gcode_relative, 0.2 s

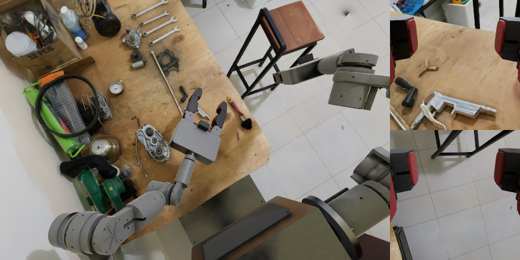R 439 -497 227, 26 -30 -92, -23 -94 24, 106. L 522 -172 132, 61 -67 -42, -79 -53 -30, 106. Camera 292 40 1056, 15 -9 -98, -49 -87 1

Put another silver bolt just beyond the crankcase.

T1 G91 G1 X0.0 Y0.0 Z0.0 A0.0 B0.0 C0.0 S106.0
T2 G91 G1 X-18.3 Y5.5 Z-29.2 A-4.6 B0.6 C2.1 S106.0
